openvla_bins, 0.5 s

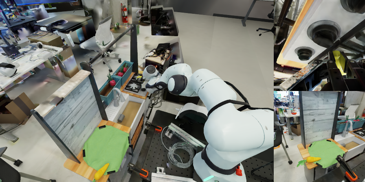R 68 -103 1343, -11 16 98, -98 13 -13, 13. Camera 911, 0 -72 -69

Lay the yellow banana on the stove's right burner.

128 128 128 128 128 128 1
